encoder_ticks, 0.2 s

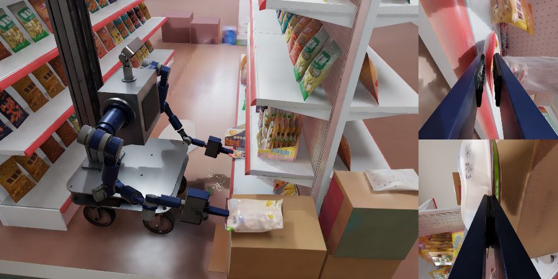R joints -111 99 128 -127 64 50 32, 557 -397 328, 97 8 -22, -22 -3 -97, 0. L joints -73 -75 118 -62 -41 -42 -61, 517 429 19, 98 -5 -21, 20 -15 97, 9. Torso joints 77. Head 0 48. Camera 620 -1270 1288, -12 82 -56, 99 15 0
785,3177,3502,607,2781,2612,2409,0,1218,1194,3387,1343,1582,1573,1359,9,77,2048,2595

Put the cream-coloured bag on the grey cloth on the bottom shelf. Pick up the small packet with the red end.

787,3184,3530,552,2767,2654,2452,0,1274,1201,3338,1207,1559,1650,1424,3,77,2048,2595
